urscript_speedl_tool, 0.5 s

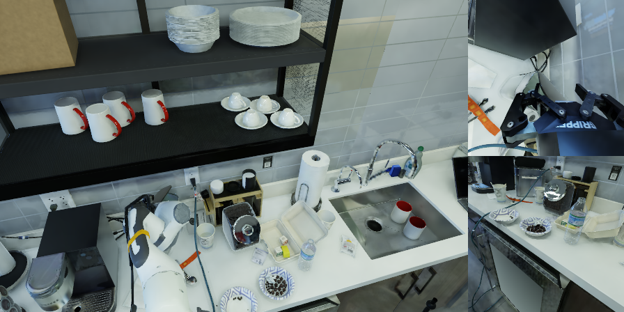R -380 991 850, -60 60 52, -16 -73 66, 88. Camera 1287, 0 63 78, 100 0 0

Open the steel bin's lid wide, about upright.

speedl(in_tool([0.031, 0.044, 0.026, 0.00, -0.01, 0.01]), a=5)
rq_move(0)
